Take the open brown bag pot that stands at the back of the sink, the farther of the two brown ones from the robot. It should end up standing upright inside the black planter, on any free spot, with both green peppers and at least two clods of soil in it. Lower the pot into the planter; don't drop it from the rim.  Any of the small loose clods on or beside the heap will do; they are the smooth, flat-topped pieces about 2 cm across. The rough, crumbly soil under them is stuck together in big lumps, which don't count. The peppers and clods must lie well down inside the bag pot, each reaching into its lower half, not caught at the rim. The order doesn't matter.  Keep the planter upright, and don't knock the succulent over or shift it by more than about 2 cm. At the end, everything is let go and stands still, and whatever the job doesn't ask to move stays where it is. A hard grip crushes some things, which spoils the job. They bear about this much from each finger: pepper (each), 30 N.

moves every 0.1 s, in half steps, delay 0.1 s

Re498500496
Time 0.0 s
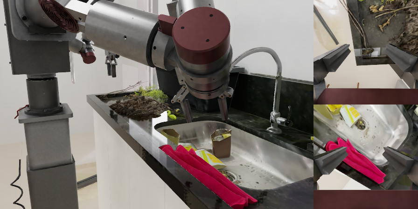C514 R534558420528594517589481459082e520516359 L436558624504600498539497408082e395513650

R498502496504506503500e492496484 L504498500
R498502492507512506500e483492468 L504498500
R499502487510518506500e476486454 L504498500
R498500486512522507500e470476441 L504498498
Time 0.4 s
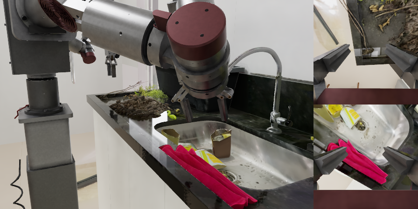C514 R534558420528594520587484453082e518514355 L436558624504600498539497408082e395513650

R499496485513524509500e465464435 L504498498
R501492484515528508500e462452429
R505484487515530508500e460436428
R504478489515528508500e463422436
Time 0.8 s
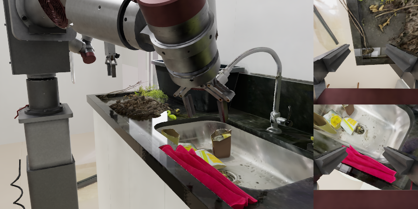C514 R534555419527592528575498433082e510503341 L436558624504600498539497408082e395513650

R506466499516526506500e465410444
R505464511515524508500e474396459
R503460525515522508500e481388474
R499460540515520508500e491384491
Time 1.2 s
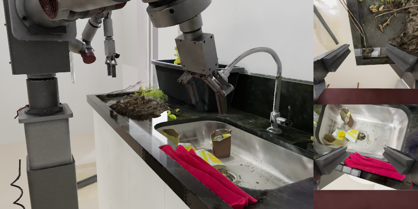C514 R535547423528589535563511423082e506487332 L436558624504600498539497408082e395513650

R482472555513514514500e504382509
R479466572515510513500e512390525
R468476582515506517500e521402541
R459482590516504519500e527414552
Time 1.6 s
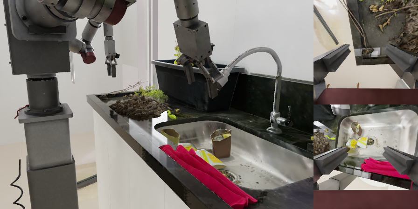C514 R531539437523587545552528419082e507464335 L436558624504600498539497408082e395513650

R449490593515502522500e533426562
R442496589511500524500e536442567
R436500581508500523500e538456566
R440504570508500521500e533470560
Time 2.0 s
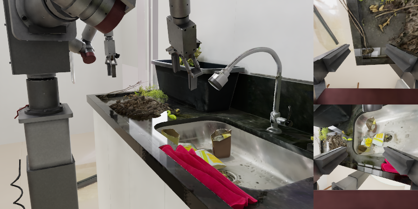C514 R520536457510583554544545422082e513450346 L436558624504600498539497408082e395513650

R449504557507498519500e525480548
R461504540505500515500e519488535
R479504521502500508500e510494522
R494502507e503498507
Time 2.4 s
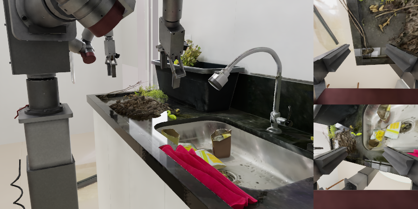C514 R509536469499581558537555425082e518446356 L436558624504600498539497408082e395513650

hold
R504502498
R504502498
R504500500
R504500498
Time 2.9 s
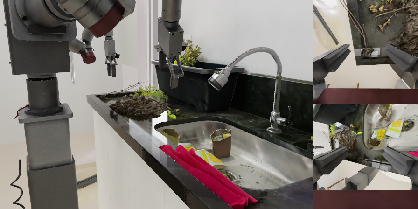C514 R508536469498581559537555425082e518445357 L436558624504600498539497408082e395513650

hold
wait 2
R503504501498498496500e503496507
R512514501490490487500e514488533
R523526507477480475500e524480570
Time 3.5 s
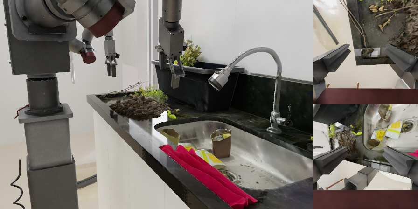C514 R509537469500582557540552425082e519445360 L436558624504600498539497408082e395513650

R531534519471472467500e535478607
R527536538470466461500e537486635
R515532564472464460500e533502659
R493526592478462464500e526524671
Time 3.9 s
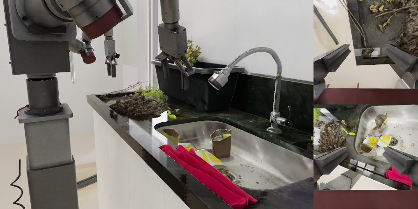C514 R516542476512590542565524428082e525442382 L436558624504600498539497408082e395513650

R465524609485464467500e513544673
R437520616493470475500e498560665
R420516611497474484500e485568646
R417512592501482493500e479566614
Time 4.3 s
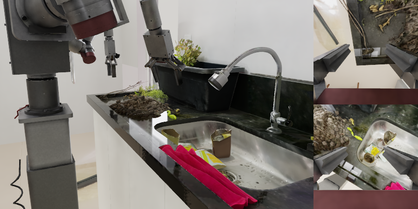C514 R509546498524589538583502444082e527451415 L436558624504600498539497408082e395513650

R424508569502488499500e477556586
R452506538500494500500e484536552
R480504514e492516521
R495502503
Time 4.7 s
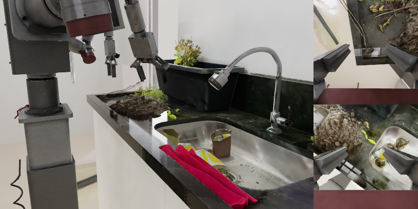C514 R497547511523589541587501451082e523460432 L436558624504600498539497408082e395513650

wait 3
R501500502e500502500
R501500511499496498500e498504505
R501498522499492498500e496508511
R504498531496490497500e494514516
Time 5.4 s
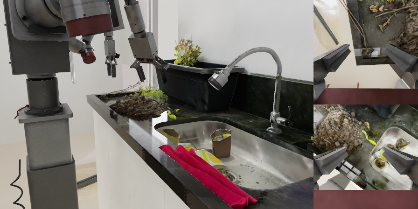C514 R498547512523589541588499452082e523462433 L436558624504600498539497408082e395513650

R504500538496488495500e489518523
R502504541494488496500e488522526
R503508543492486497500e485526529
R505510544490482498500e483528530
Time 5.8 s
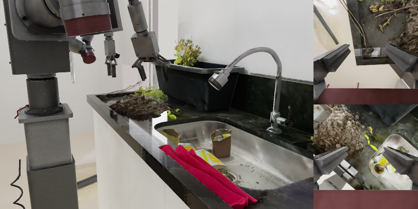C514 R499547521522589539592495461082e521465438 L436558624504600498539497408082e395513650

R504516540488480499500e481530531
R502522537488482499500e478532533
R499528531487482500500e476532533
R498534523484480503500e473534532
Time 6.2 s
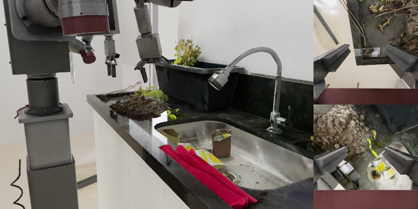C514 R500550529518592535597490477082e517471444 L436558624504600498539497408082e395513650

R492538517484478503500e474534530
R489544510485480505500e472532529
R486546502484480508500e473530526
R485546496484480508500e472528524
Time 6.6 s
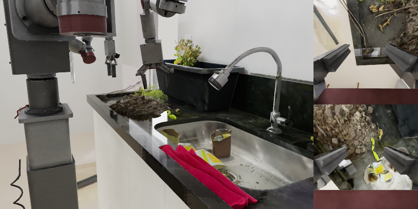C514 R500558533511596526599490495082e511478450 L436558624504600498539497408082e395513650

R481546491484480508500e473526522
R480544490486482509500e474524519
R479538488488486508500e478520515
R482532486490488507500e481516511
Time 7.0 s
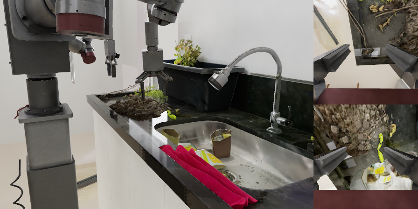C514 R497567531503599517599495511082e506483454 L436558624504600498539497408082e395513650

R486524489494490505500e486512509
R490514494495496504500e492506506
R495504498e495502503
hold
